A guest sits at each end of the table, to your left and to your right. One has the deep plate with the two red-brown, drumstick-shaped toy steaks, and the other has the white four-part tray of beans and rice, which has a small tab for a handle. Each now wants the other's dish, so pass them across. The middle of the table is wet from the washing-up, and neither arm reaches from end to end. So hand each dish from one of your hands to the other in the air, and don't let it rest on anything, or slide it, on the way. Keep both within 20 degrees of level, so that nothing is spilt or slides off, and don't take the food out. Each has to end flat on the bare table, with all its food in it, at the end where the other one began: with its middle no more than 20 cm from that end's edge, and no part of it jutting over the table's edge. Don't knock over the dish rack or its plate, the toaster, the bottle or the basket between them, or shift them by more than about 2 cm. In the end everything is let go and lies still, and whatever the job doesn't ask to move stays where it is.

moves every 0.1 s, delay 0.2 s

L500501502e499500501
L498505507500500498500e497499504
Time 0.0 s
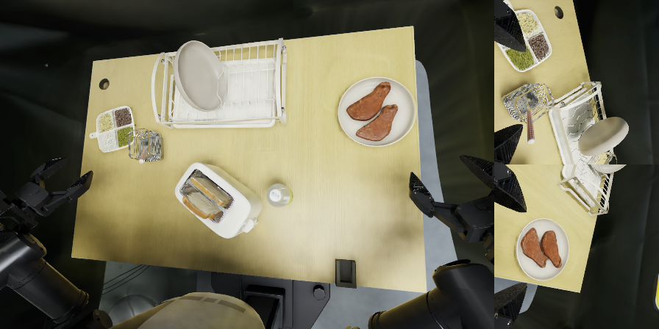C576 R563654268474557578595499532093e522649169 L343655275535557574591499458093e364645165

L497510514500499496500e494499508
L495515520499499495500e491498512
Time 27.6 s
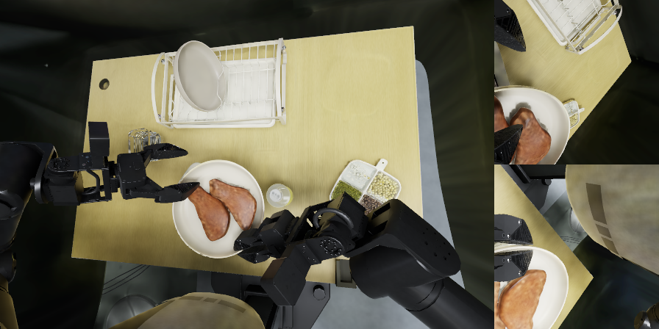C576 R461641220423557471446467578006e571613178 L440641266574565517550463421093e332607211

L499501498500500500460
L500500499500500500460
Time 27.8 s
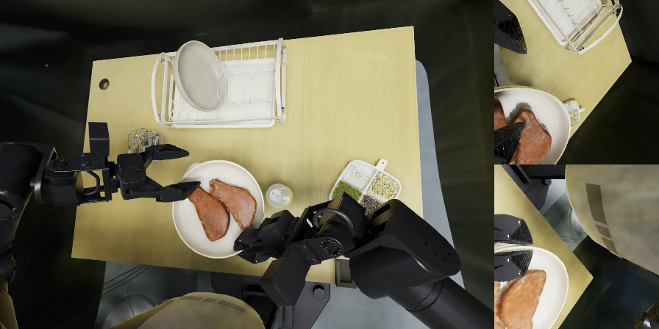C576 R461641219423557471446468578006e571613178 L440641266574565517550463421079e331607211

L500500500500500500460
L500500500500500500460
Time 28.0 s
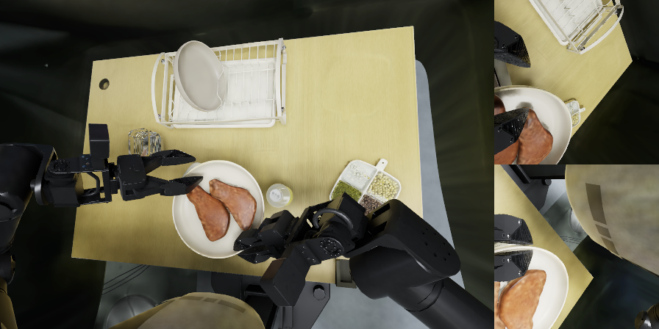C576 R461641219423557471446468578006e571613177 L439641265574565517550463421050e331607210

L500500500500500499469
L500500500500500499484
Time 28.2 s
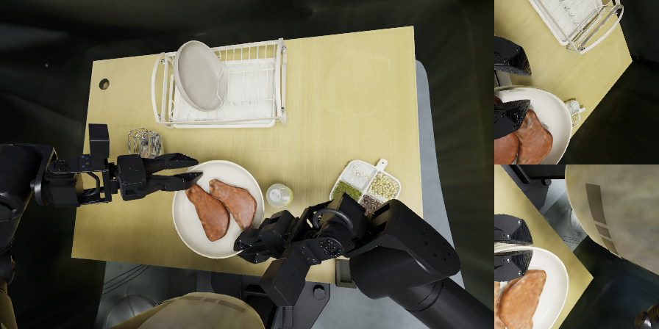C576 R461641219423557471446468578006e571613177 L439641265574565517550463421024e331607210

hold
hold
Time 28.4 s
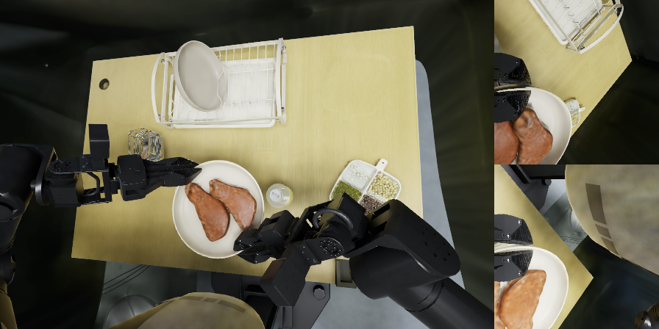C576 R461641219423557471446468578006e571613177 L440641265575564516549463421005e331607210

hold
R500500500500500500540
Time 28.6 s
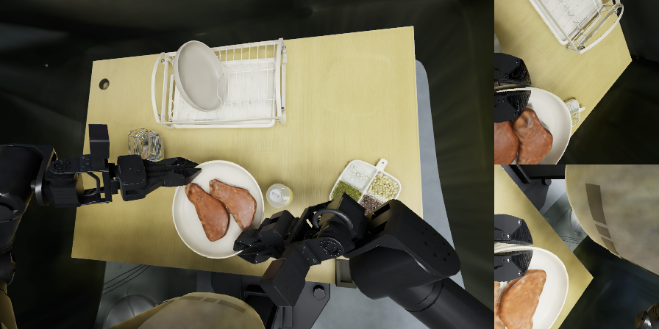C576 R461641219423557471446468578006e571613177 L440641265575564517549463421005e331607210

R500500500500500500540
R500499500499499500540
R500499500499500500540
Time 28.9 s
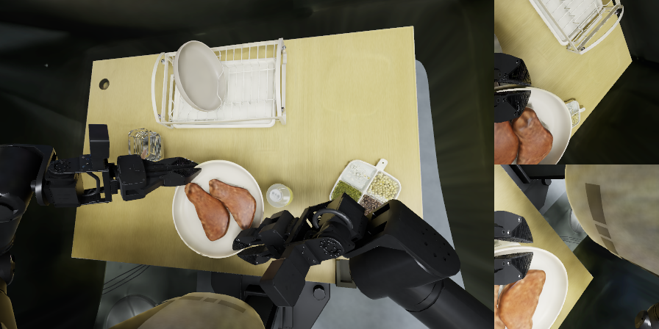C576 R460641219423557471446467578021e571614178 L439642265575565517550463421005e331607210

R502490498500500500540
R505481493500500500538
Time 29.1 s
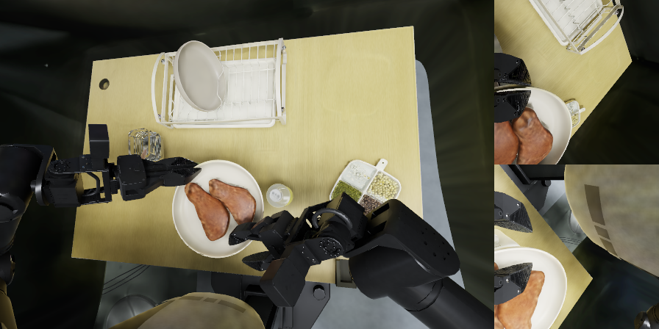C576 R460641219423557470446468578048e571613178 L439642265575565517550463421005e331607210

R506476492500500499525
R506476492500500499512
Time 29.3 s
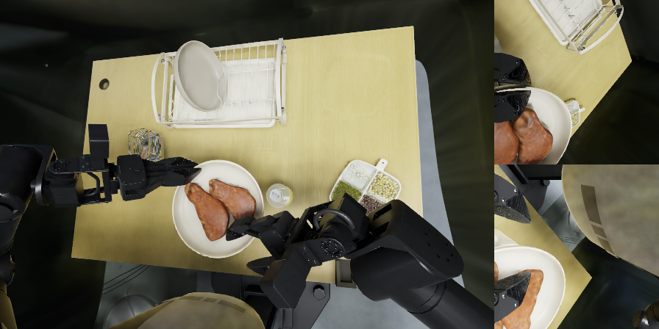C576 R461638218423557470446468578073e572612178 L439641265575564517549463421005e331607210

R503485495
R501496498
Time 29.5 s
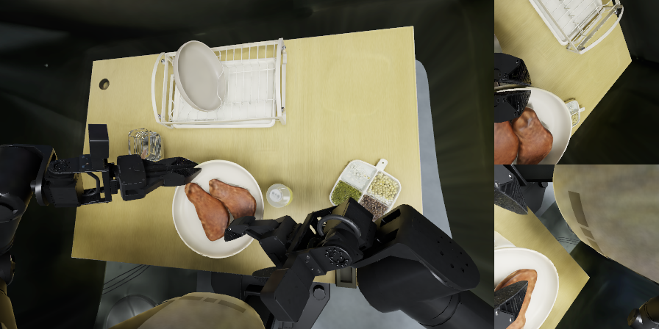C576 R462633217423557470446468578090e573608177 L439641265575564517549463421005e331607210

hold
hold
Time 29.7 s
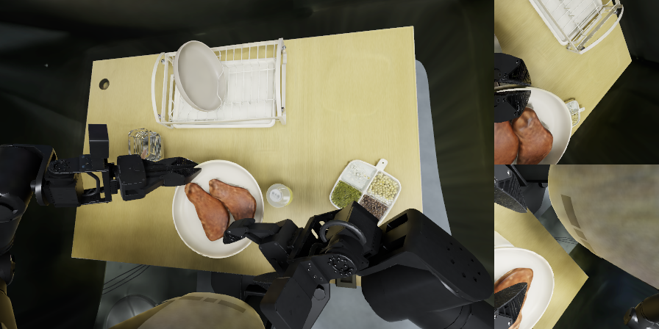C576 R463631216423557471446468578092e574607177 L439641265575564517549463421005e331607210

L498499502e500500500
L493499510500497499496e499501497
L484500521500494498496e498503492
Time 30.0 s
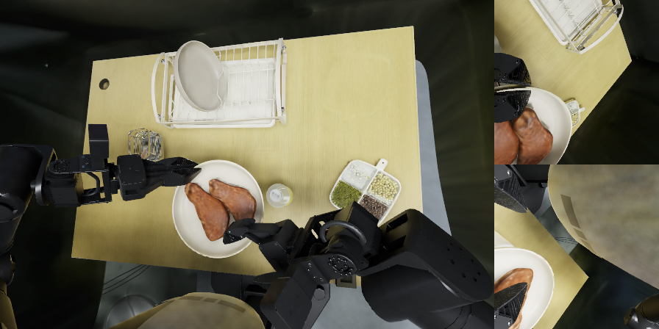C576 R463631216423557471446468578092e574606177 L439641265575564517549463421005e331607210

L473500530500491497496e496505488
L462501536500488497496e495505484
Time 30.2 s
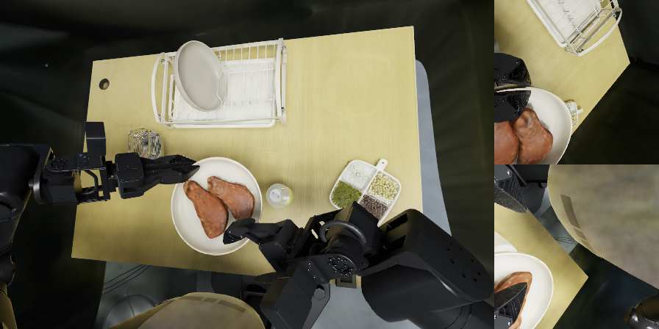C576 R463631216423557471446468578092e574606177 L438641268575563519551462422005e330608209

L451503539500486497496e494505480
L439505540499485497496e493504478
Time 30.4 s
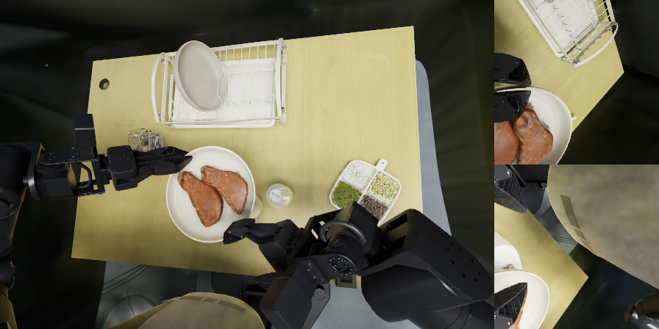C576 R463631216423557471446468578092e574606177 L432641274575561524555461426005e330609206

L427506539499484498496e493503476
L417507535499483498496e492501474
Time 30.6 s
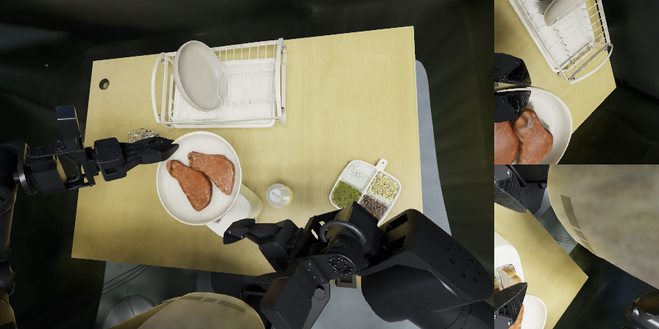C576 R463631216423557471446468578092e574606177 L421642282574560531561460431005e328610202

L410508527499482499496e491499472
L404509519499482500496e492497471
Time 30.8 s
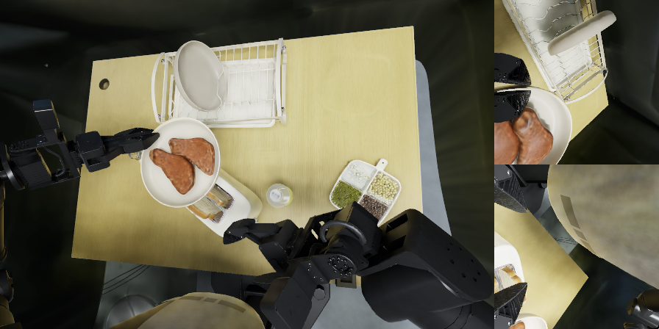C576 R463631216423557471446468578092e574606177 L406643290571559539567459439005e327610197

L402507510498483501496e492494472
L404505503498483502496e493492475
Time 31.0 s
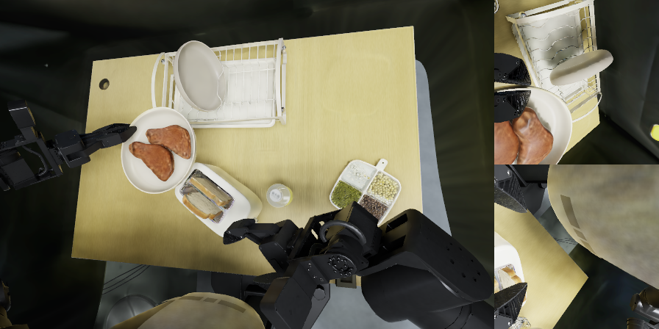C576 R463631216423557471446468578092e574606177 L387645295566558547574458448005e325610191

L410502496499485502496e493491476
L418500490499487502496e494491478
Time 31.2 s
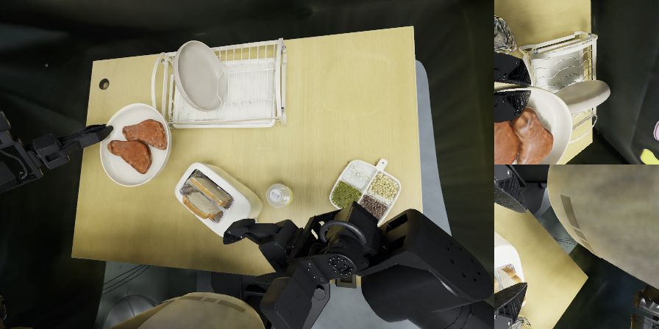C576 R463631216423557471446468578092e574606177 L368646296560560554580458457005e324609186

L429499488498489502496e495491482
L443497488499491502496e496492487
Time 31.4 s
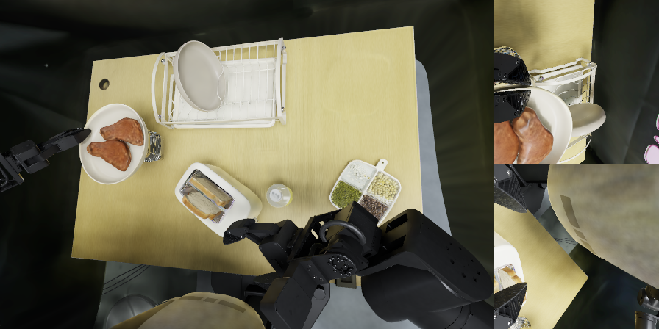C576 R463631216423557471446468578092e574606177 L350647295553561559584459466005e323607181

L458497489499493502496e497494489
L475498493499496501496e498496494
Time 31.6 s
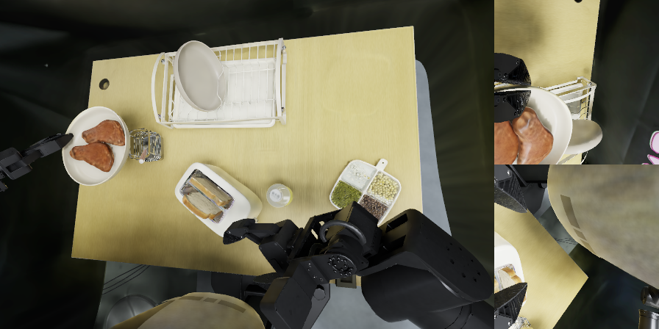C576 R463631216423557471446468578092e574606177 L336646293548562562587460472005e322606178

L490499497e499498498
L498499499
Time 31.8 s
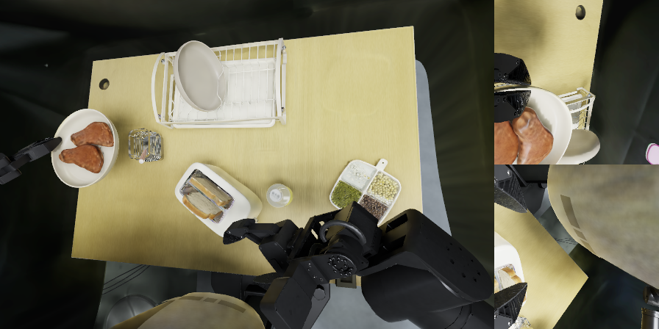C576 R463631216423557471446468578092e574606177 L329646291545563564589461476005e321605176

hold
hold
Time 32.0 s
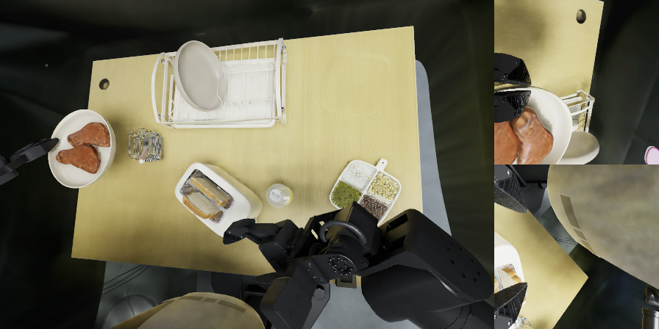C576 R463631216423557471446468578092e574606177 L328646290544563564589461477005e321604176

hold
L493504500501498500496e502504498
L473515502503492500496e506514494
L450533499504485499496e513527489
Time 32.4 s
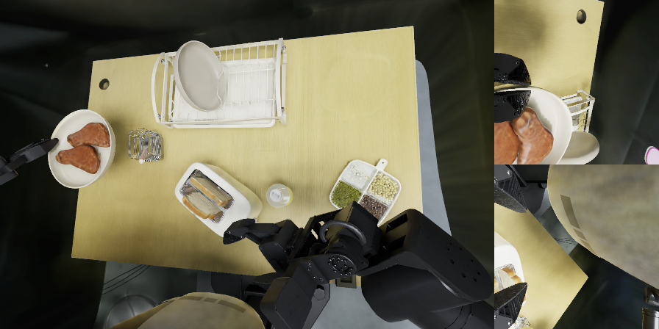C576 R463631216423557471446468578092e574606177 L327646290544563564589461477005e321605175

L435552489504481499496e520537486
L433569476502479499496e526542484
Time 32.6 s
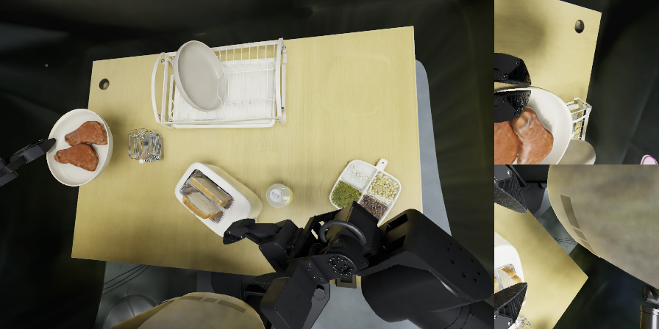C576 R463631216423557471446468578092e574606177 L320650291539562569591462483005e323608174

L441584463499479499496e531543485
L458590455497482498496e534540487
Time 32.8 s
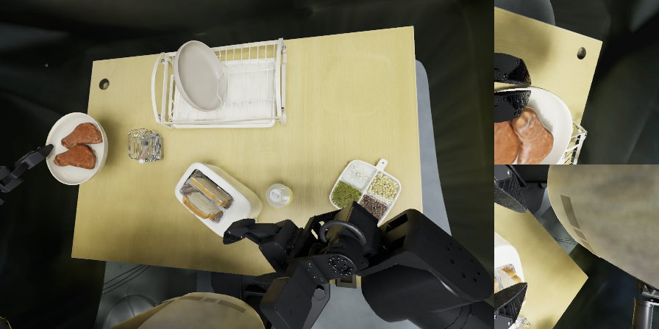C576 R463631216423557471446468578092e574606177 L305661288528560575593464495005e327616171

L477587453496486498496e533534489
L493572459496491498496e528526492
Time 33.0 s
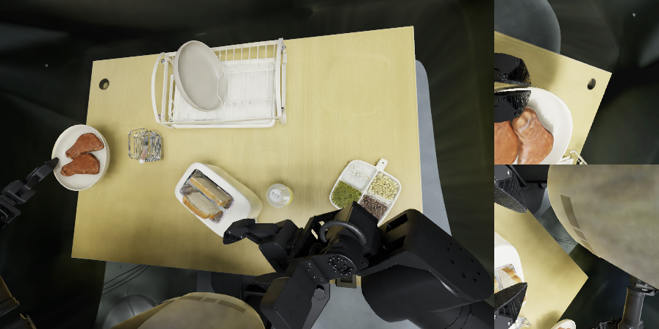C576 R463631216423557471446468578092e574606177 L293679279517561577593464508005e334624168

L501545474497495498496e518516496
L502516492e508506499
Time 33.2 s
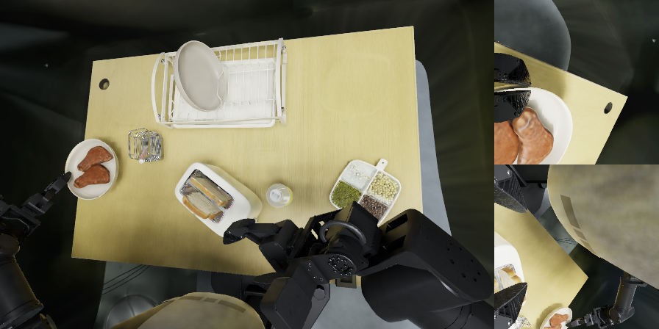C576 R463631216423557471446468578092e574606177 L289696269510564576592464518005e340630166

hold
L500498503
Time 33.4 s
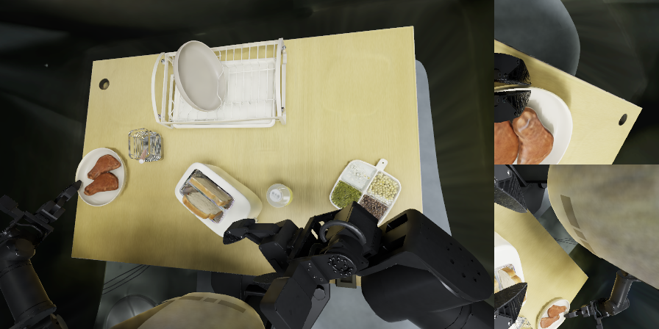C576 R463631216423557471446468578092e574606177 L289704265509565575591463521005e343633165

L501499502
L501499502
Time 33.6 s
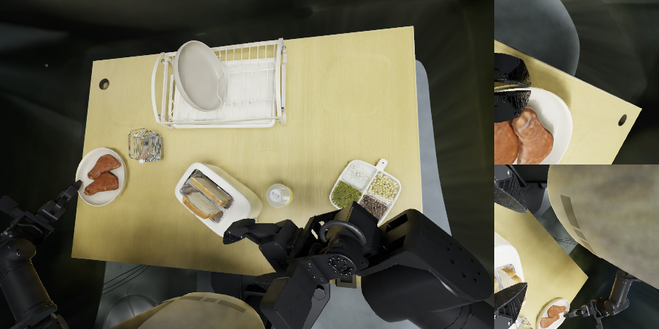C576 R463631216423557471446468578092e574606177 L289704265509565575591463521005e343633165

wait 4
L500504500
L500507500500500501496
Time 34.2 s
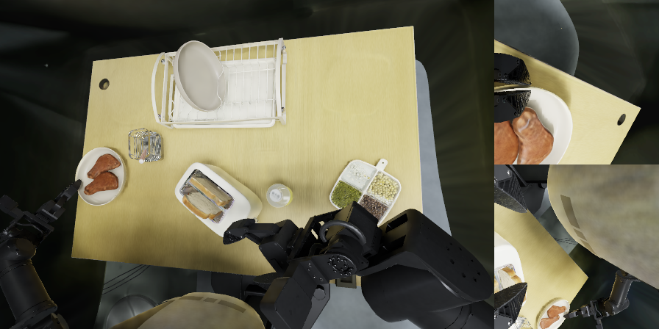C576 R463631216423557471446468578092e574606177 L289704265509565576591463521005e343633165

L501510499
L501511499
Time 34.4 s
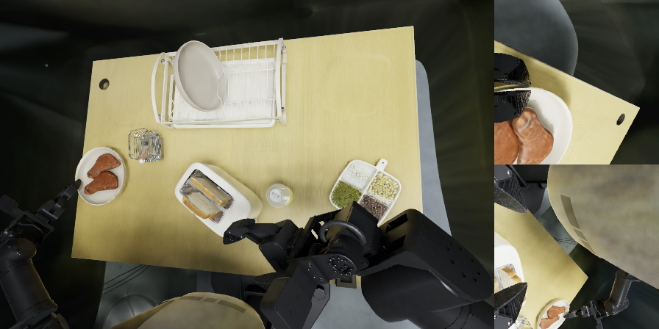C576 R463631216423557471446468578092e574606177 L289704266508565576591464521005e343633166

L500510498
L500509499
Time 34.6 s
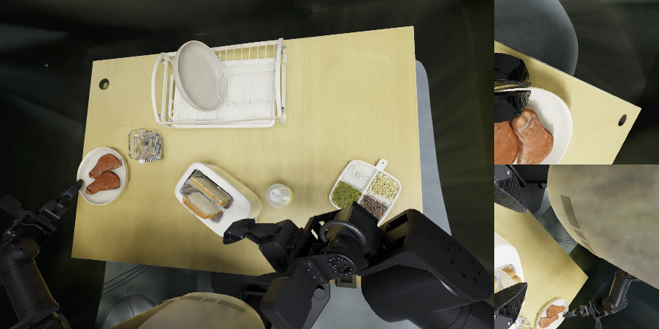C576 R463631216423557471446468578092e574606177 L289706266508565576591464521005e344634166

L500505499499500500517
L501502499499500500517
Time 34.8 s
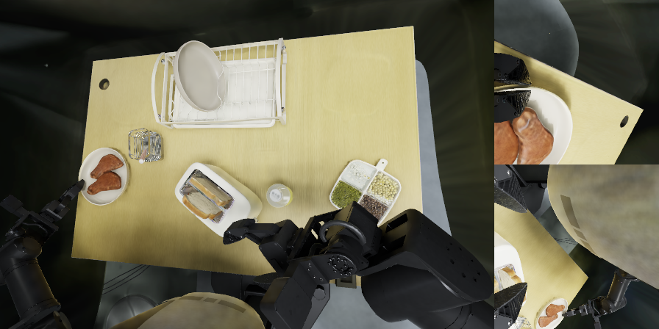C576 R463631216423557471446468578092e574606177 L289707265508565576591464521005e344634167

L500502498499500501513
L499502498499500501505
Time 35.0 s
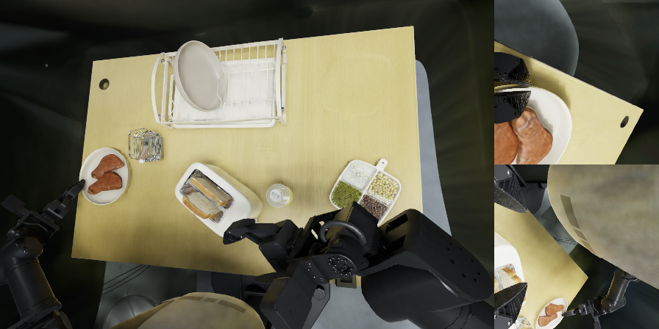C576 R463631216423557471446468578092e574606177 L289708266508565576591464521011e344634167

L495492496
L491480494
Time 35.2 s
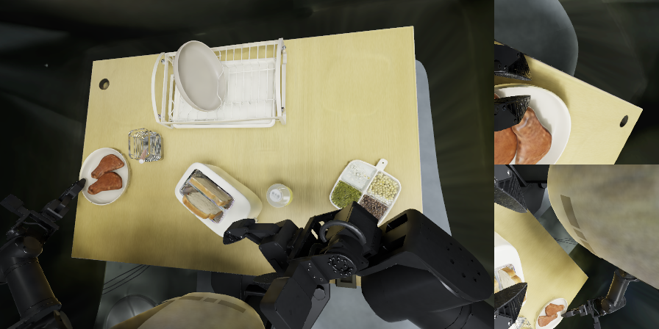C576 R463631216423557471446468578092e574606177 L289707266508564576591464521019e344634167

L485465496500500500540
L482460496500500501540
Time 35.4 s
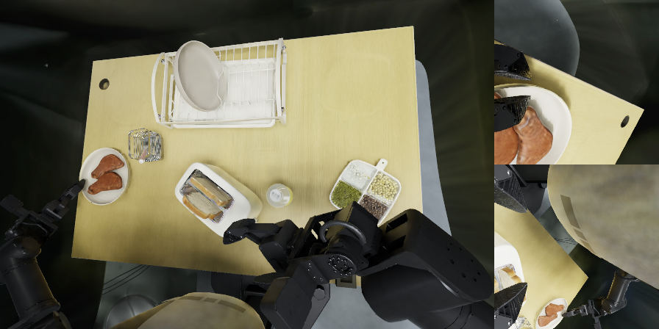C576 R463631216423557471446468578092e574606177 L289706265508565575591464521020e343633166

L482464496500500501540
L486469496500500501540
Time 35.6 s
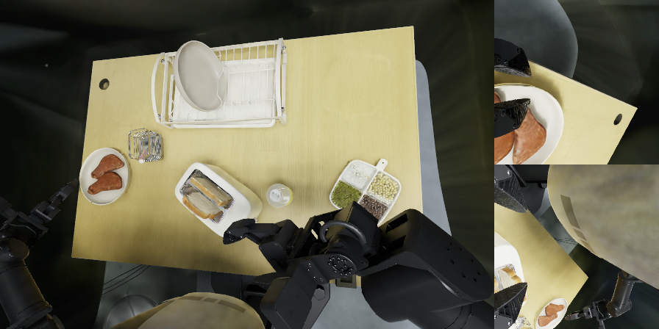C576 R463631216423557471446468578092e574606177 L286698265509565575591464521038e341631165

L492484497499500501533
L497495498500500501522
